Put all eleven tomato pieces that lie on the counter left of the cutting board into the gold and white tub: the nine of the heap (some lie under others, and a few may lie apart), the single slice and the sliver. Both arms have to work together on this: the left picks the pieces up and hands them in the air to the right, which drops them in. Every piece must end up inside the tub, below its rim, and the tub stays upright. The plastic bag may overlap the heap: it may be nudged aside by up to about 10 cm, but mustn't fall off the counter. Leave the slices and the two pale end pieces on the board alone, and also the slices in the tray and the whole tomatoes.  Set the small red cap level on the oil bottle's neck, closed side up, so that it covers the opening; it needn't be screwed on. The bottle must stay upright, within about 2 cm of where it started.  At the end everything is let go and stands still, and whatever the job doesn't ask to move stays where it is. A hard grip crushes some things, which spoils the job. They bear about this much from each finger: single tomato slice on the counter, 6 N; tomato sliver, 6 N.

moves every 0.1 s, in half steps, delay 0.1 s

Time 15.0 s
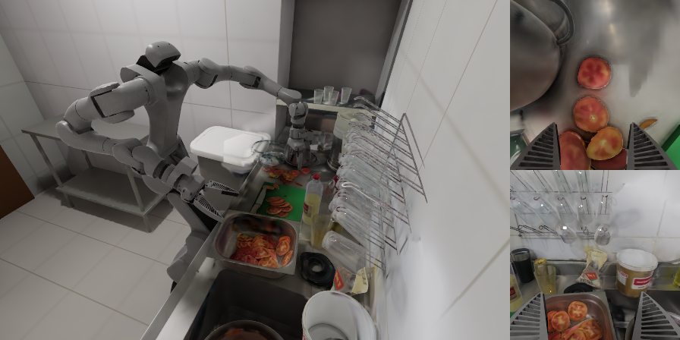C534 R479644407588539471470498405119e333602478 L560701557504600500531499405094e496574594

L499504503499498503500e511488489
L498506505501496502500e511486489
L519490499499494498500
L513494500
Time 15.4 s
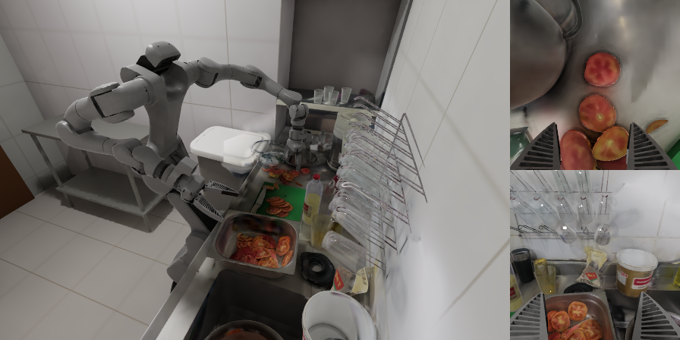C534 R479644407588539471470498405119e333602478 L559703559502600501533501406094e497573592

hold
L499502496
L498500494
L496500495
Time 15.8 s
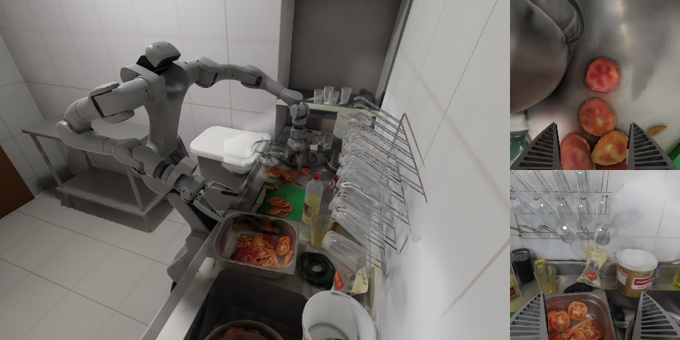C534 R479644407588539471470498405119e333602478 L560703559502600501534501406094e498573592

L496500495
L497500493
L498500494
L497500497
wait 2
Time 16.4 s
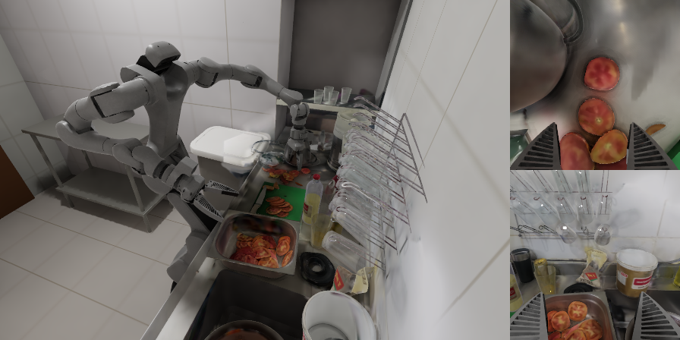C534 R479644407588539471470498405119e333602478 L560703559502600501534500406094e498573592

hold
hold
R509504524500494500468 L501520497501488502474
R518508549501490497468 L502540493499474503474
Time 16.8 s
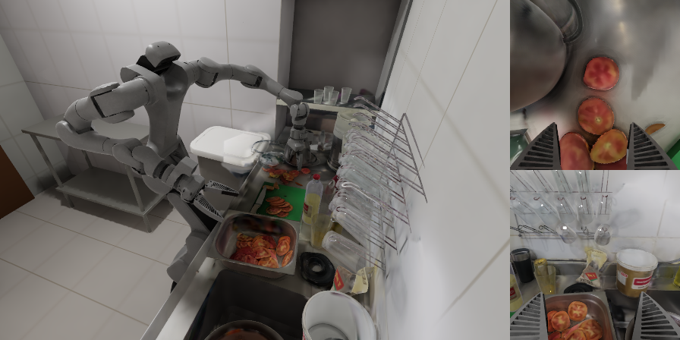C534 R479644408588539472470498405109e332602477 L560703558501600500535500406087e498573592

R522510558501488497488 L502548499500476500490
R522512558499486498500 L501546502502484499500
R520510552499488498500 L500536504502492499500
R519506544499490496500 L501526504
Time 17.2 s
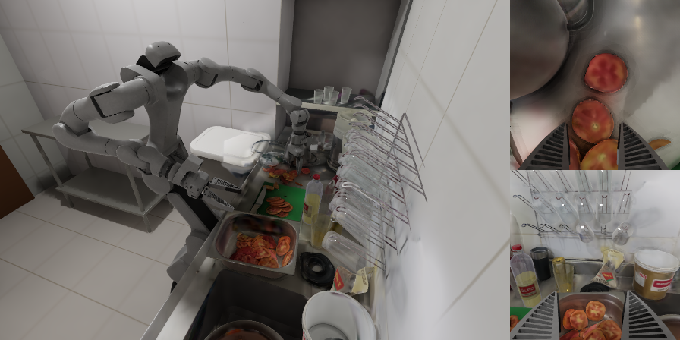C534 R483646420590538480479500402086e330601475 L560711557501600500547499412067e499577589

R515504535499492496500 L503520507e512498485
R510502520 L505512507e510494488
R507500514500496500500 L521494499
R508500516500494500500 L513500500
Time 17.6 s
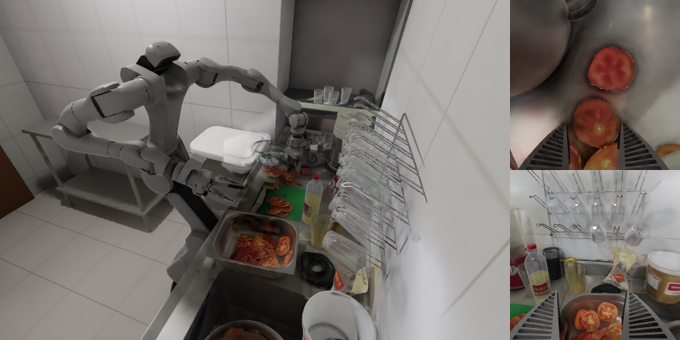C534 R486647426592536484483500401086e330601473 L558715558500600500547500412068e500577587

R508502521 L508502504
R506504517499496498500 L506504504
R504506511 L506504504
R504500511 L504504505
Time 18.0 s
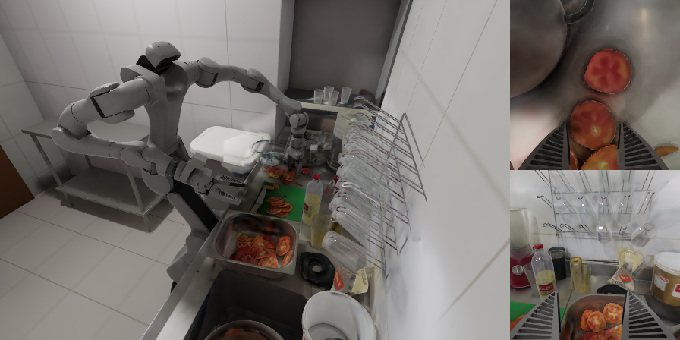C534 R487647429592536487486500401086e330602472 L559715557501600500548499412068e501577587

R506498511500498500500 L505504507e507492491
R505500509500496500500 L503504507e509490490
R503502509 L515496501
R502502506 L513496501
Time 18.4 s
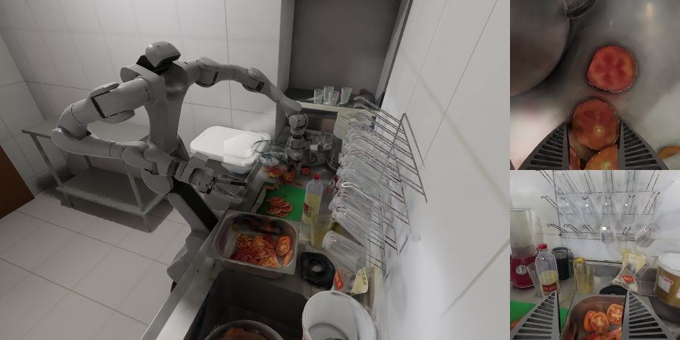C534 R488647431593536489488500401086e330603472 L558716558500600500547500412068e502576586

L509498501
L508498504
L506500504
L503500503
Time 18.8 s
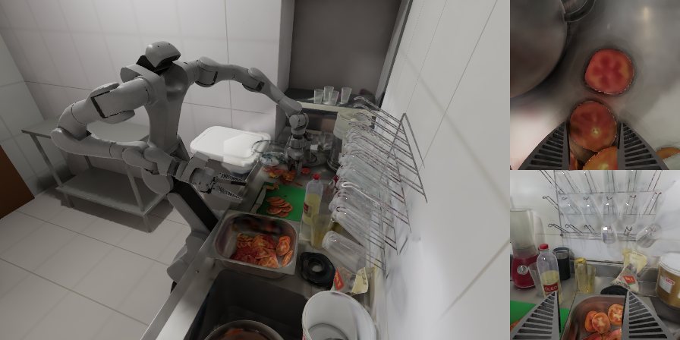C534 R488647432593535489488500401086e330603472 L559716558501600500548500412068e502576586

hold
hold
hold
L501502502
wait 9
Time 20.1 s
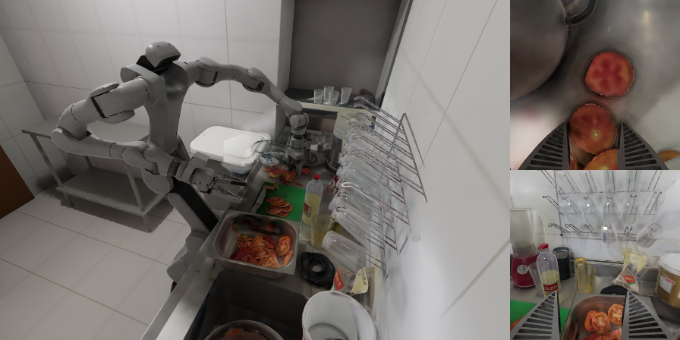C534 R488647432593536489488500401086e330603472 L560716558501600500548500412068e502576586

hold
L499502498
L499502498
L500502500
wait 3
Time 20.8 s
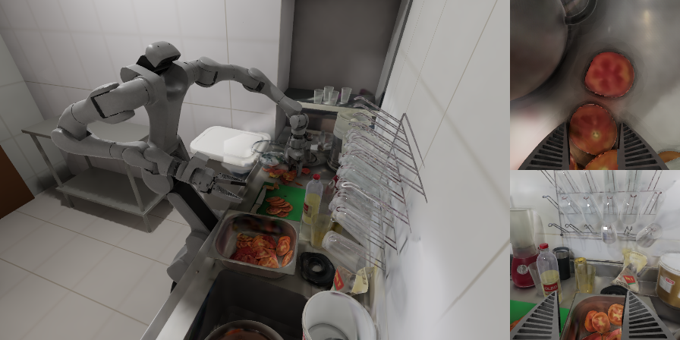C534 R488647432593536489488500401086e330603472 L560717558501600500548500412068e502576585

hold
L500502500
hold
hold
hold
hold
hold
L500500500
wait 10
L500498500
hold
hold
hold
hold
hold
R509504524499494498500 L501500502500500500488
R518508549499488498500 L501500502500500500488
R523504557500486496500 L500500500500500500495
R524504559500486496500
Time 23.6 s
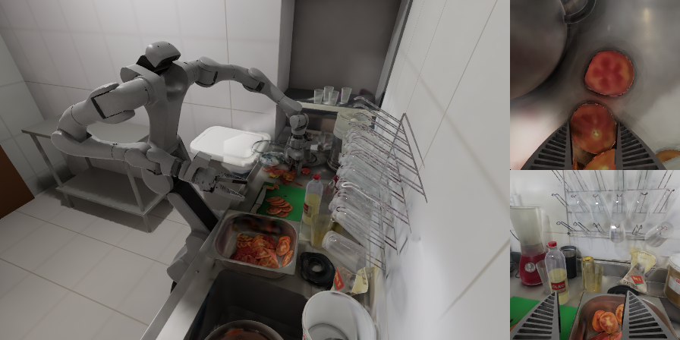C534 R490649438593535494493500400086e330604470 L560717558501600500548500412060e502576585

R524504559500486496500
R526502559500486496500
R526502559500486494500 L504482505
R524504559498486494500 L508466510
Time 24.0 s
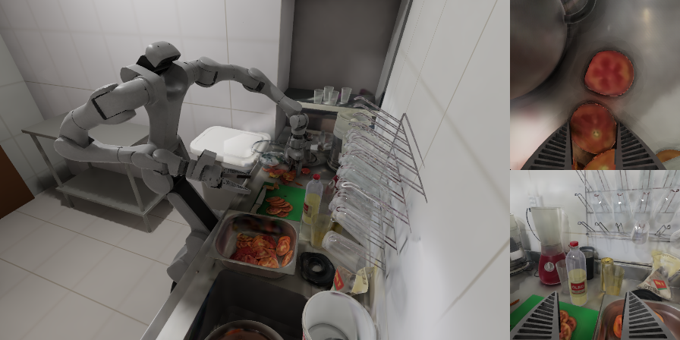C534 R494651450594533503503501400086e331608467 L560716558501600501548500412060e502576586

R524502559499486496500 L503448503500502500500
R525502557500486496500 L497438493498506501500
R523508557500486496500 L490438485498520501500e490458519
R524506559500486496500 L482440479498532501500e491458516
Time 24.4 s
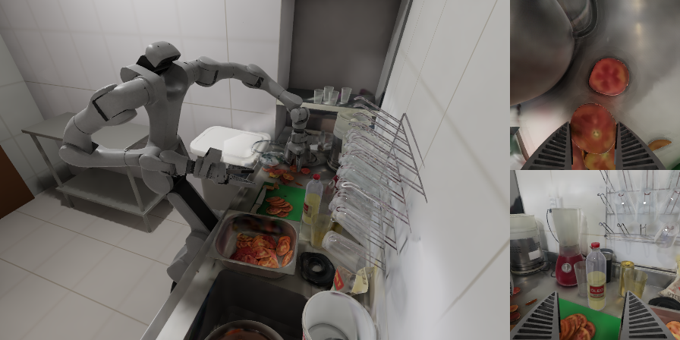C534 R498653463594531512512501401086e334613464 L559707559501600502544501410060e500571589

R526502559500486496500 L487438471497538499500
R525504557500486496500 L483448477497538499500
R523508557500486496500 L476458481500540500500
R523506557499486496500 L477458479500540500500
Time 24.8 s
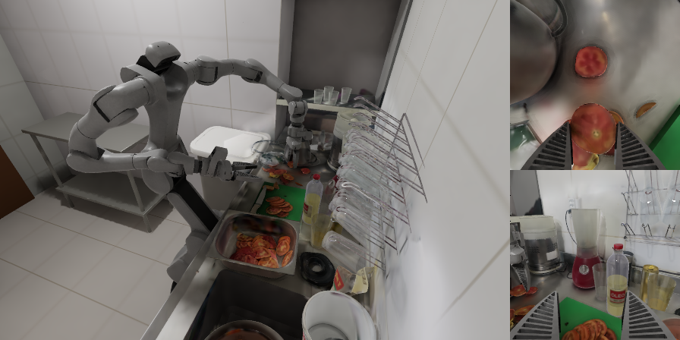C534 R503655475593529522522501403086e338619462 L555697555501600501520500402060e498565592

R525502557499486496500 L476456477500540500500
R525506557500486496500 L478456481500540500500e495468504
R523508557500486496500 L479458482500540500500e497466503
R525504557500486496500 L490448474497540497500
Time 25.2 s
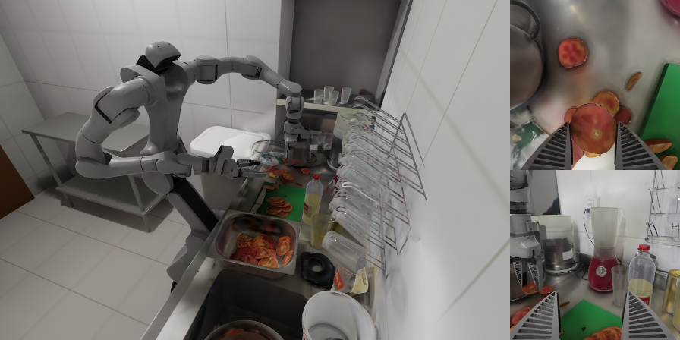C534 R507657487591527531532501405086e344624461 L549690551500600501491501400060e497561593

R525502557500486496500 L484452474497540499500
R525502557500486496500 L476458477498540501500
R525504557500486496500 L476458477498540501500
R527504556500486496500 L475460479500540500500
